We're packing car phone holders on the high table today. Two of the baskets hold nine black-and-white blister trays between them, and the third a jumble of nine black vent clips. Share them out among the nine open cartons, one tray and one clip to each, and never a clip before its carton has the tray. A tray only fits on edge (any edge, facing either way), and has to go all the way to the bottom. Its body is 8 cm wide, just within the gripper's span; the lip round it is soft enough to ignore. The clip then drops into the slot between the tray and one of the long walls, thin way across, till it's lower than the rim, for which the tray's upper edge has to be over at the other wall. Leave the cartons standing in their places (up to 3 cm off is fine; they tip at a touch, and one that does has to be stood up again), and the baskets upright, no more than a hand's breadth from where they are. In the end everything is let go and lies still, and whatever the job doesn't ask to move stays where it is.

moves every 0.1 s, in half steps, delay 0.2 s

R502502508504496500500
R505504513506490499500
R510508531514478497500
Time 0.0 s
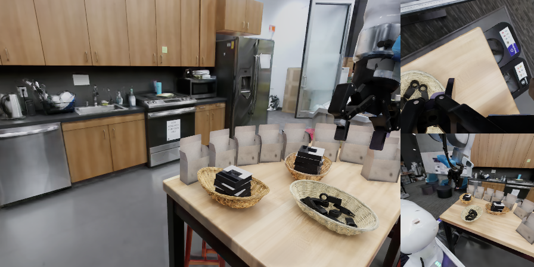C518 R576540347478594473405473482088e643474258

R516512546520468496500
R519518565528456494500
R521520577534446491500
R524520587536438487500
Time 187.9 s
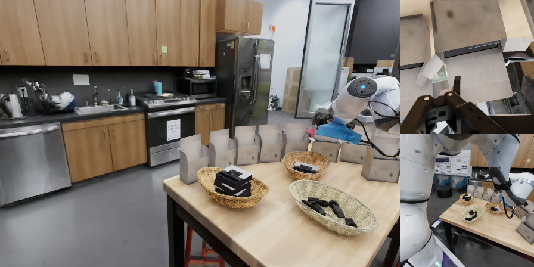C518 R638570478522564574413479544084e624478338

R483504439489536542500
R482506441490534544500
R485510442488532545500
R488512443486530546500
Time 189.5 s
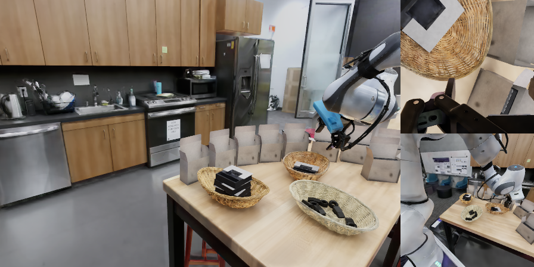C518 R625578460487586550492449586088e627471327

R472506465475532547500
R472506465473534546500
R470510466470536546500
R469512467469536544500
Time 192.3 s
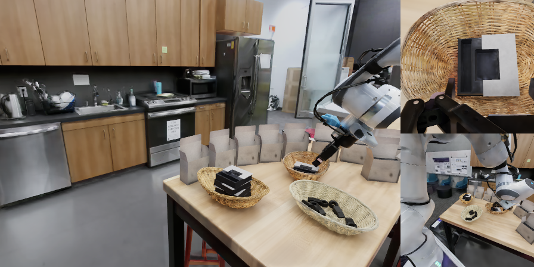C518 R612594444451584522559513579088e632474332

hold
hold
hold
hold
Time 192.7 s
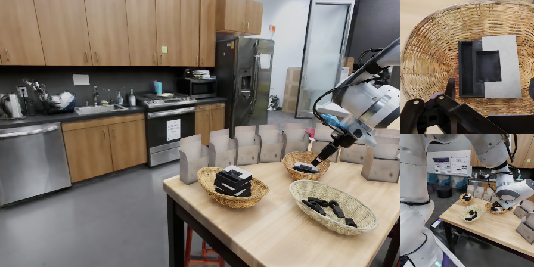C518 R612594444450584522560515579088e632475333

hold
R495506507
R491512516502496499500
R487520518
R490526519
R496528514
R501528511
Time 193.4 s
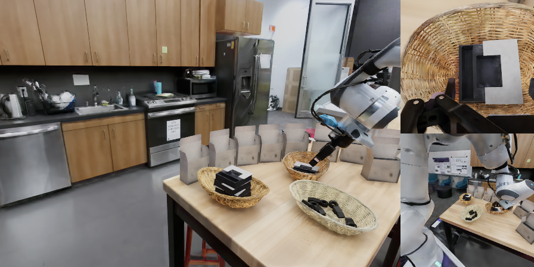C518 R609595445449583521559516579088e632476334

R505522509
R504516503504498495500
R499510498504498495500
R496508493504498495500
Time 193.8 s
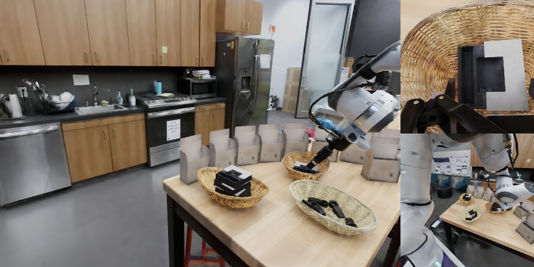C518 R609599445448583520559518579088e633477336

R499506494506498494500
R502506495506498494500
R503506494506498494500
R506506494506498494500
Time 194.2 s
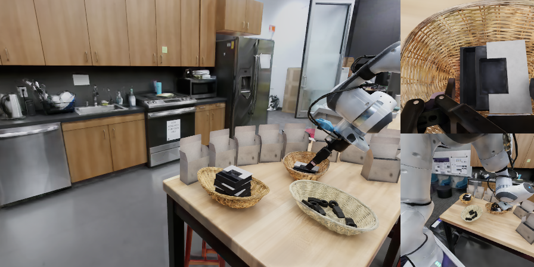C518 R608599445448583520559518579088e632477337

R506506494506498494500
R506504494506498494500
R503504494504498495500
R502500495
R500496496
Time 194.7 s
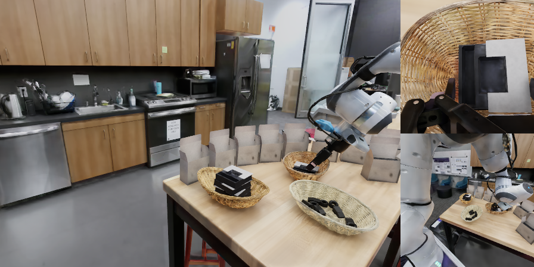C518 R608600445450584521559516580088e632477337

R498494496
R499492498
R499494498
hold
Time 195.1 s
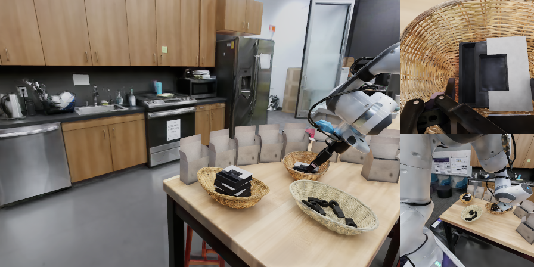C518 R608600445450584521558514580088e632477336

hold
hold
hold
R500506500
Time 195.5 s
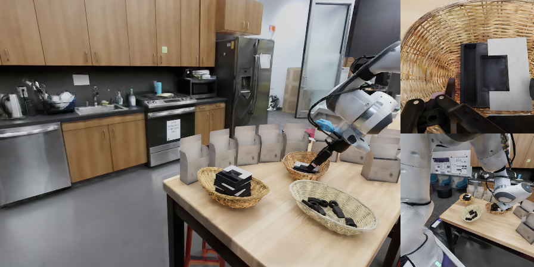C518 R608600444450584521558514580088e632476336

R500512500
R501514502504500498500
R502514504511500494500
R500514504513500491500
R499514503515500490500
R499510503515498490500
R501508502515498490500
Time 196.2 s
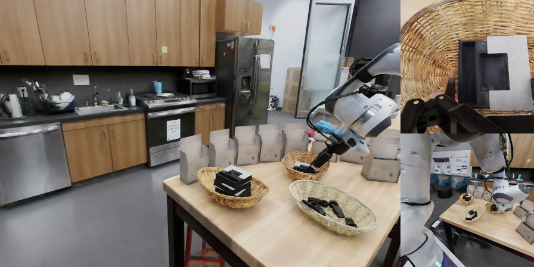C518 R609602445454585527559507580088e631476336

R500502500510498493500
R500500500506498494500
hold
hold
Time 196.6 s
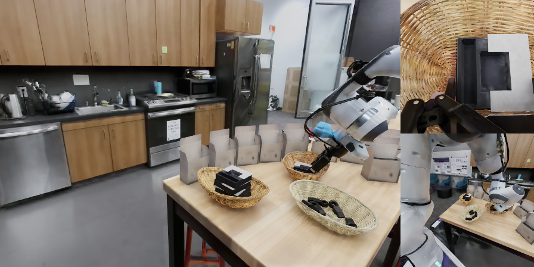C518 R609603445457585531559501581088e631476336

hold
hold
hold
hold
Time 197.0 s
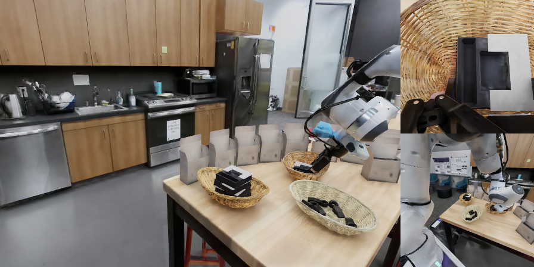C518 R609602445457585531559500581088e630476335

hold
hold
hold
R502500499500500500474
R502500499500500500474
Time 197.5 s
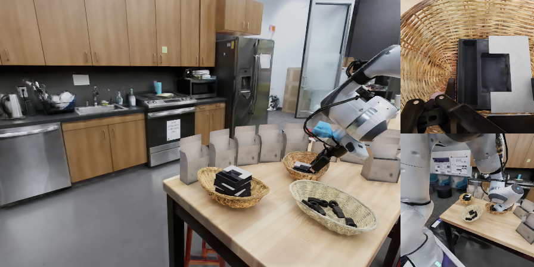C518 R608602445457585531559500581088e630476335

R502500499500500500477
R502502499500500500486
R501504497498500501490
R502504499498500501490
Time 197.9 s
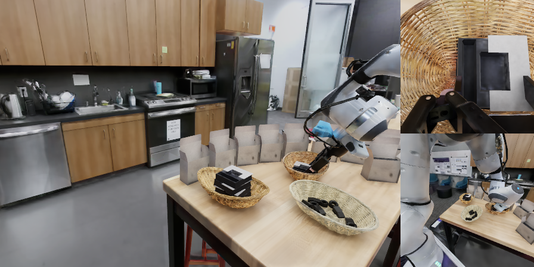C518 R608602445457585532559500581072e630476335

R500504500498500501490
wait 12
R500496500
R499488498
R499472498
R499454498
R498430501500500500490
R496410500501498497490
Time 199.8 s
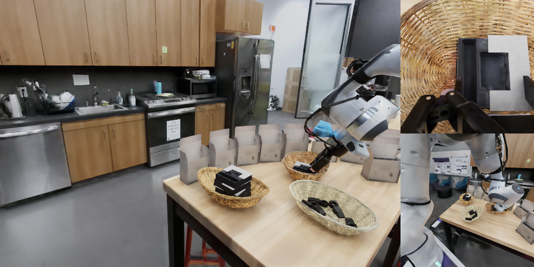C518 R609601445457585531559500581072e629475334

R495404503504494491490
R495404503509490486490
R496416505515484476490
R498426505520478469490
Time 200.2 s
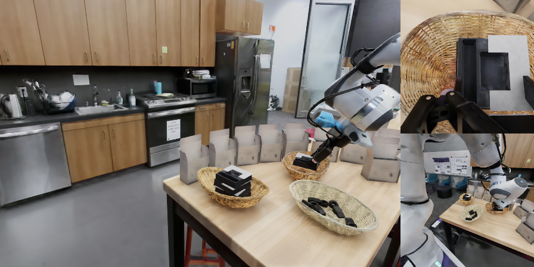C518 R609589447458584534556495583072e627472328

R500440509526472459490
R503448514530466450490
R502454517533462444490
R503454519535458443490
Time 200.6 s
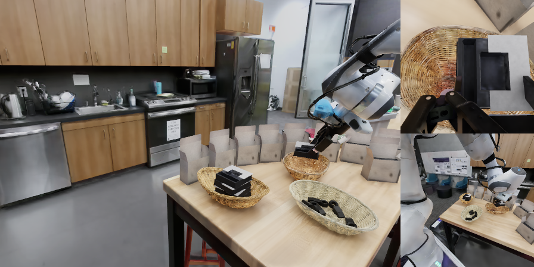C518 R609580449468587539543477587072e624469323

R504454520532456442490
R505454522532456442490
R506454524530456441490
R502454524528456442490
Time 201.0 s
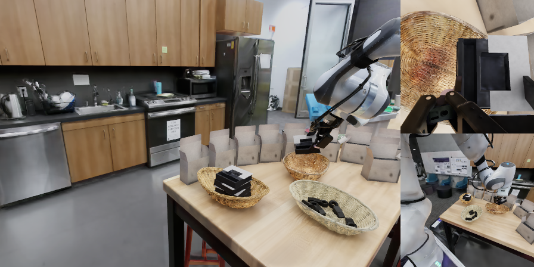C518 R609574452484586548513454588072e621468320

R500454525526458443490
R495454525526458443490
R494454526524458444490
R492452527523458445490
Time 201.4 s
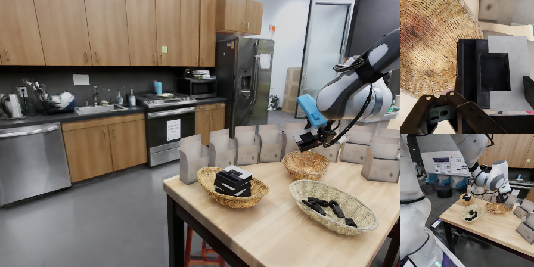C518 R611569456499583556476445580072e622468319

R490450532520460444490
R490446537519460442490
R489446540518462440490
R492448540516464437490
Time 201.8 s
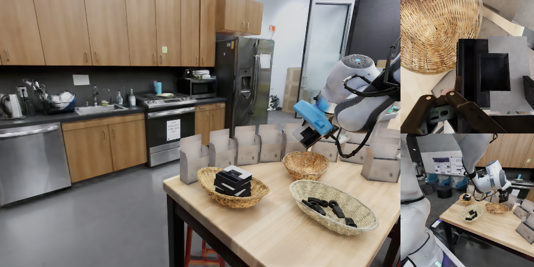C518 R611564459509576565443451565072e622468319

R491454543515464440490
R491458543514462441490
R491470546513456448490
R490480549511450453490
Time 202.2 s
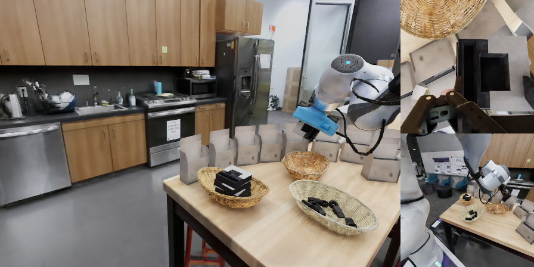C518 R611558463518567572418470548072e622468319

R489496551511444460490
R485506553510438468490
R484514551509442475490
R485516549510448481490
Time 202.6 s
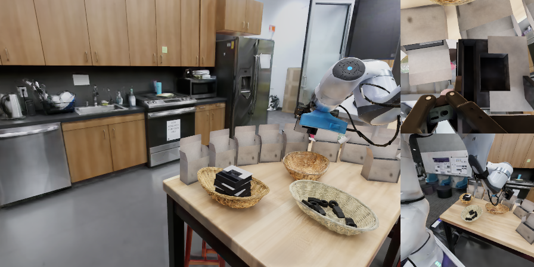C518 R611555467512558581402492520072e623470323

R484514542507460487490
R480508535506468494490
R478504527504478498490
R481502519502486504490
